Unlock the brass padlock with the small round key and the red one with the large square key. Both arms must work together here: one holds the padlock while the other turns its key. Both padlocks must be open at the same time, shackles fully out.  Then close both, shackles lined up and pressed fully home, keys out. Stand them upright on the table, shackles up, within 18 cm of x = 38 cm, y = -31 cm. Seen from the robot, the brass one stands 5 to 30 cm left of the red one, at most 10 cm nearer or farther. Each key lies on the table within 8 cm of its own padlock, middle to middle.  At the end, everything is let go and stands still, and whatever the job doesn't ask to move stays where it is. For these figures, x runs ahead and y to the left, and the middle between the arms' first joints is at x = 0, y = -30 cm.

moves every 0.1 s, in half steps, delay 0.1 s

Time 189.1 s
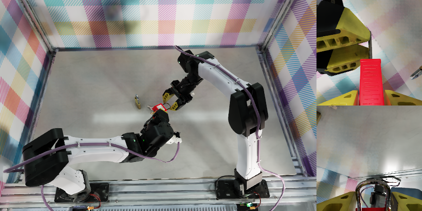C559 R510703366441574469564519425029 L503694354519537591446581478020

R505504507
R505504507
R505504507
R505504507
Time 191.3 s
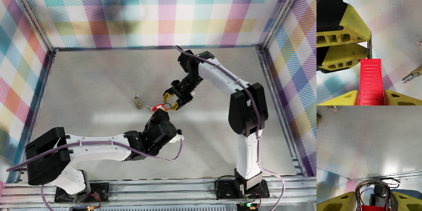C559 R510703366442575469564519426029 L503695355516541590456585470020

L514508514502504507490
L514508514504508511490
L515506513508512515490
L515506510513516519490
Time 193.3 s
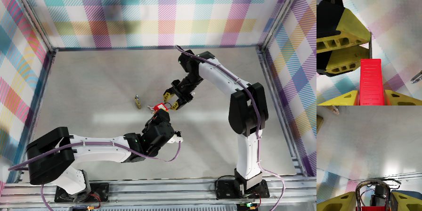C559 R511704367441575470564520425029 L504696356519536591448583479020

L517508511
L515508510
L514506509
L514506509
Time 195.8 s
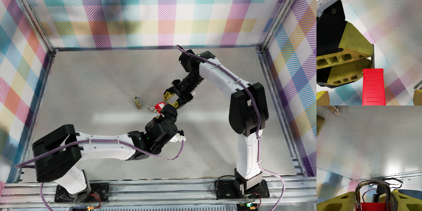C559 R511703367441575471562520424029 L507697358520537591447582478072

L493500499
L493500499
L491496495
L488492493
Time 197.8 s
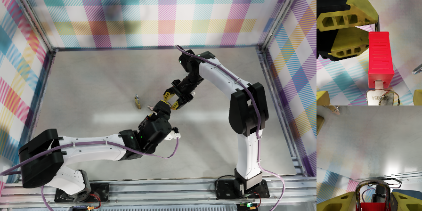C559 R511703367441575470563520425029 L500691357517536592449583476072

L498510493499508504500
L498510493499508504500
L499508494497506503500
L503502497
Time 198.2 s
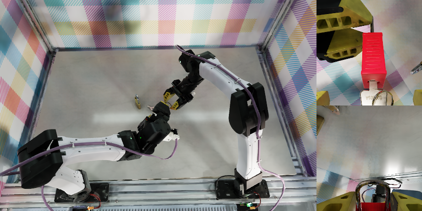C559 R511704367441575470563520425029 L500692356518537591447582477072

hold
hold
hold
hold
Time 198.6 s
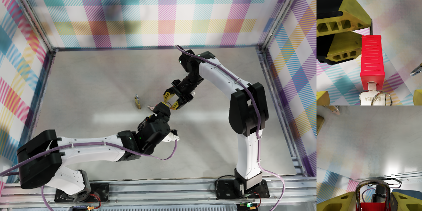C559 R511704367441575470563520425029 L500692356519538590447582477072

hold
L496502505500500500493
L495502509500500500493
L496502507500500500486
L500500503501500498486
L503498500503500497486
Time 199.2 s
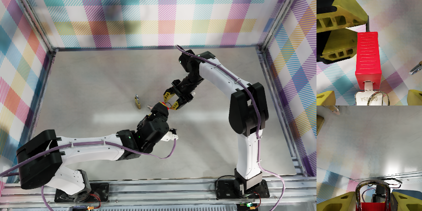C559 R511704367441575470563520425029 L499693357518539590446581476058

L503498500503500497486
L503496500501500498486
L504496501501500498486
L504496501501500498486
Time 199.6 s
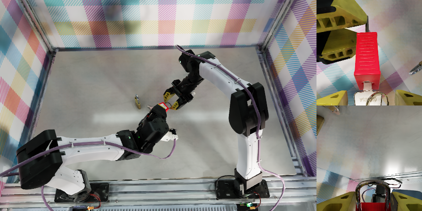C559 R511704367441575470563520425029 L499693357519538590446581477037

L503496500501500498486
L503496500501500498486
L503498500501500498486
L501500498500500500486
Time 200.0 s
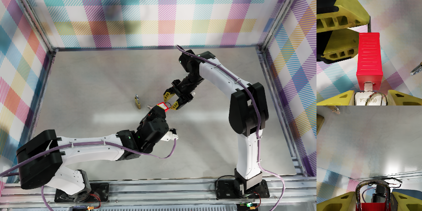C559 R511703367440574470563520425029 L499693357519538591447582477026

L501500498500500500493
L505502504500500500493
L506506508501498498493
L509508508
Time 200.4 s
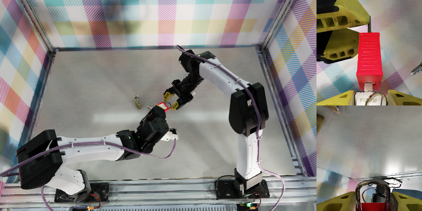C559 R511703367440574470563520425029 L499693357519538591447582477026

L509508508492492488490
L509508508483484480490
L508508506473478473490
L508508506467474467490
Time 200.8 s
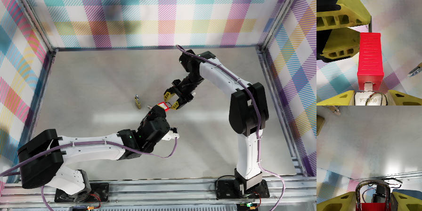C559 R511703367440575471562520424029 L500693357517540590452583473026

L506510505467472465490
L506510505464470462490
L506510505465470461490
R498500496 L507510504465470461490
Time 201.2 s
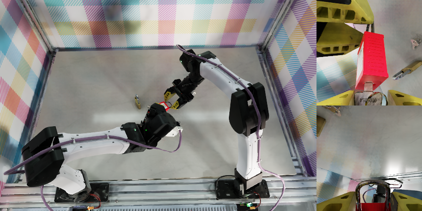C559 R511703368440575471562520424029 L500693357512550586468584455026

R498500496 L506512502465470461490
R498500496 L507512504462468461490
R498500496 L507512504462468461490
R498500496 L507512504462468461490
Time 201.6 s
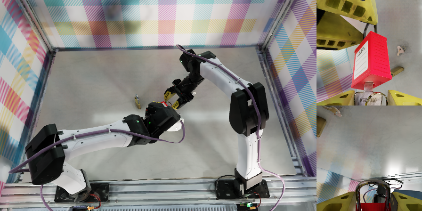C559 R511703368440575471562520424029 L500693357510561579489579440026

R499500494 L509512502464470462490
R499498494 L509510502464468462490
R499498494 L509510502464468462490
R498498496 L509510502464468462490
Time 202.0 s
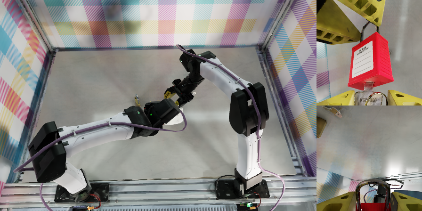C559 R511704368440575471562520424029 L500693357511571570511569428026

R498498496 L509510502464468462490
R498498496 L510510503463468464490
R498498496 L510510503463468464490
R498498496 L510510503464468465490
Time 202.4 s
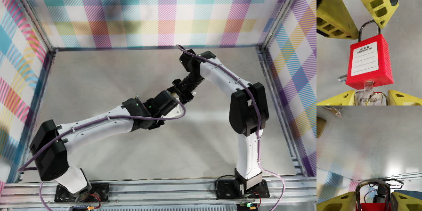C559 R511704368440575471562520424029 L500694357514579559533553422026

R498498496 L510512503464468465490
R498498496 L512510505464468465490
R500498497 L512510505463468464490
R500498497 L512510505463470464490
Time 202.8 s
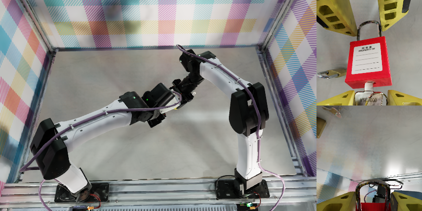C559 R511704368441575471562520424029 L500694357520585549551534421026

R500498497 L512510505472478474490
R498498496 L510508506482486485490
R498496496 L510508506488492493490
R500496497 L509506508491494495490
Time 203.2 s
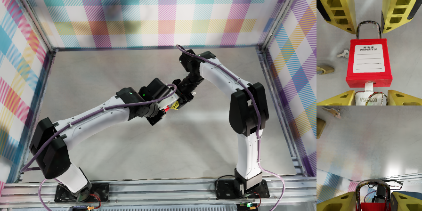C559 R511704368441576472562520424029 L500694357525587542562519424026

R500496497 L509506510493494496490
L509506510494496498490
L508506512496496499490
R498496499 L507506511
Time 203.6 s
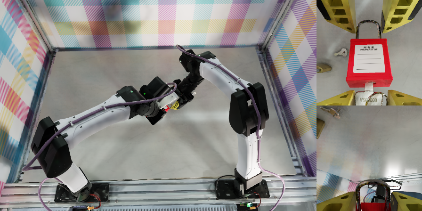C559 R512704368441576471562520424029 L500694357525588540563517424026

R497496497 L505506509
R495496496 L504504508
R495496496 L504504508
R495496496 L505504507
R495496496 L504504508
R495496496 L504504508
R495496496 L504504508
R495496496 L505504507
R495496496 L504504508
R495496496 L504504508
R495496496 L504504508
R496494499 L504504508
R496494499 L504502508
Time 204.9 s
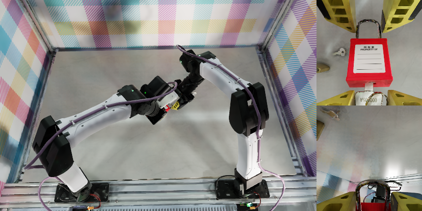C559 R512704368442576471562519424029 L501695357525589539564515424026

R496494499 L504502508
R496494499 L501496506507500511490
R496494499 L497488503509502523490
R497496500 L497488497511502530490
L496488499515498536490
R503502503 L494490498508500530490
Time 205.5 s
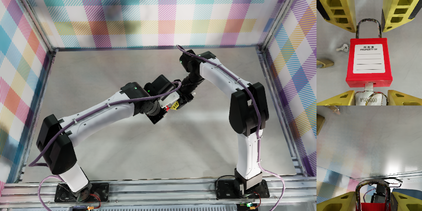C559 R511703367439574470562521425029 L500693356517590539562521424026

R505504504501502493490 L493490499501500524490
R506506505501504490490 L491492498498502512490
R509508505502504488490 L490494494501506506490
R510510506502504488490 L489496491507506501490
